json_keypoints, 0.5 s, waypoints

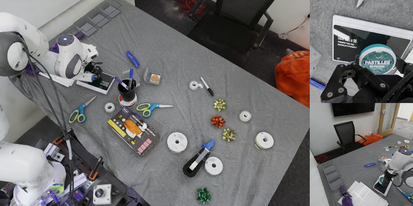R 490 268 60, 16 8 -98, -48 88 0, 78. Camera 193 -443 1052, 35 29 -89, 64 -77 0
{"arm": {"points": [471.3, 257.4, 178.1, 513.5, 224.7, 60.1, 466.7, 310.5, 59.9]}}

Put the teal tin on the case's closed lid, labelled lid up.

{"arm": {"points": [464.4, 258.1, 180.1, 496.7, 243.4, 61.9, 469.0, 293.9, 62.1]}}
